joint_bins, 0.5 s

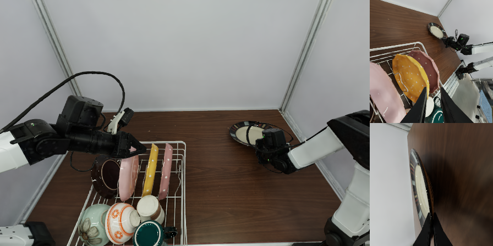R joints 20 102 33 33 19 98, 406 -318 47, 84 -6 -55, -55 -6 -83, 4. L joints -42 62 55 -32 18 -30, 213 142 247, 35 -72 -60, -46 -69 56, 23. Camera -170 11 657, 77 0 -63, -1 -100 -1

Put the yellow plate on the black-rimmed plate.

125 129 123 135 127 129 0 128 128 128 129 132 123 61
